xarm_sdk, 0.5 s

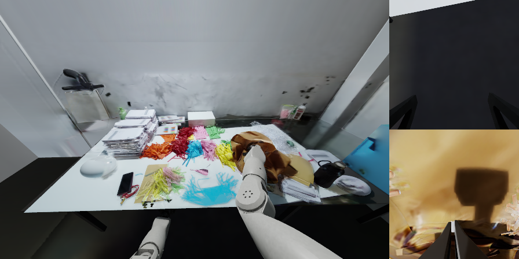R 705 -383 20, -1 -11 -99, 10 -99 11, 4. L 594 292 -291, 77 8 -63, -3 -99 -16, 89. Base. Camera 153 61 775, 84 0 -55, 0 -100 0
right.set_servo_cartesian([704.9, -383.1, 20.3, 173.9, 1.2, 5.6])
right.set_gripper_position(42)
left.set_servo_cartesian([594.2, 292.0, -291.1, -165.3, -49.5, -13.0])
left.set_gripper_position(842)
base.move(0.0, 0.0, 0.0)

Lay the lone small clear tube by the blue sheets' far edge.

right.set_servo_cartesian([703.1, -381.7, 28.1, 174.2, 1.3, 5.3])
right.set_gripper_position(0)
left.set_servo_cartesian([594.1, 291.9, -291.4, -165.3, -49.4, -13.0])
